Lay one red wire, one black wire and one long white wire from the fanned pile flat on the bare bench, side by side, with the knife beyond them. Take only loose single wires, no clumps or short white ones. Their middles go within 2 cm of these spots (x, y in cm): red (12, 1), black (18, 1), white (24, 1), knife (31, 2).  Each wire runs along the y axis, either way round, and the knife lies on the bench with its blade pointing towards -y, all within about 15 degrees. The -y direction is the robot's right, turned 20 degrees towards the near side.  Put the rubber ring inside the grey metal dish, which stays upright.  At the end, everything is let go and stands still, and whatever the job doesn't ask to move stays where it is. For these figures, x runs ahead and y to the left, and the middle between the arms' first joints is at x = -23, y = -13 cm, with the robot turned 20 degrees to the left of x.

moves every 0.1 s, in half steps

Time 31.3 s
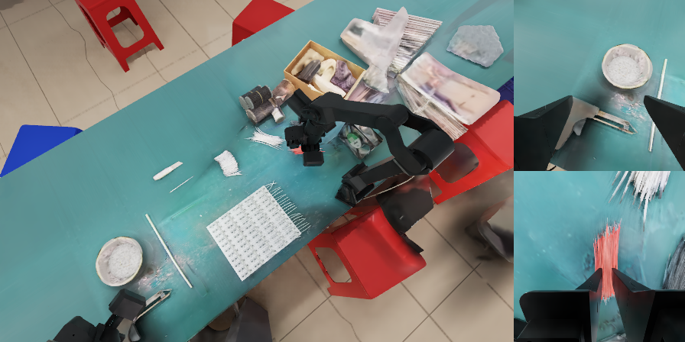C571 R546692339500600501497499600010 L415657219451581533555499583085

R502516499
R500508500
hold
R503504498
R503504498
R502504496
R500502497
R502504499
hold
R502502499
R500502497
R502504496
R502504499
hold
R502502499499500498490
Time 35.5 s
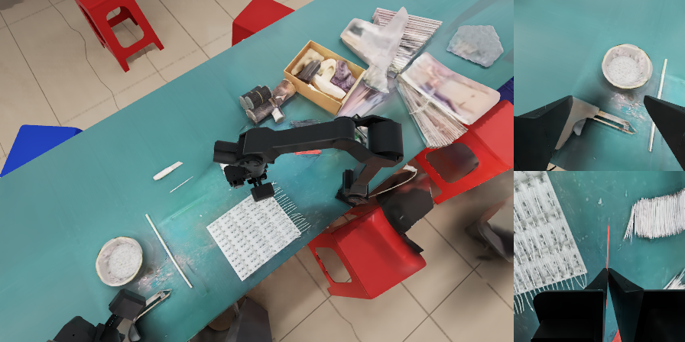C571 R497683309494600506465493594000 L415657219451581533555499583085

R384500427506472505500
R382502428506472505500
R382504428505474504500
R392508436505476504500
R403512440505476504500
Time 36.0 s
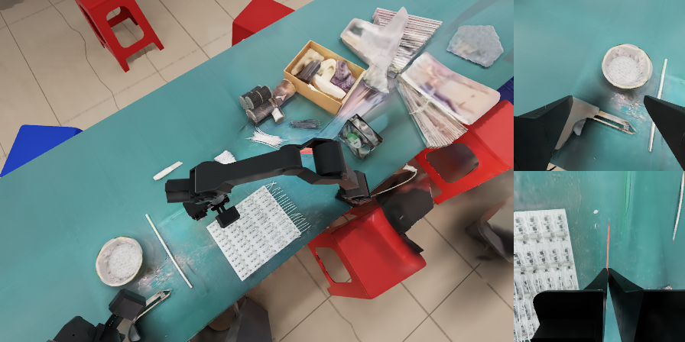C571 R468685292489599508445487583000 L415657219451581533555499583085

R423524453504486502500
R434532462501494502500
R455532473
R467528482
R482520489
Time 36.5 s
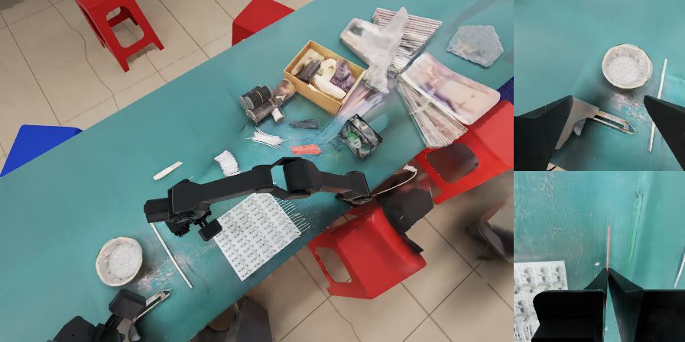C571 R455692284488599509441486580000 L415657219451581533555499583085

R489516496
R496510498500500500514
R497504500500500500513
R500500500500500500511
R500498500
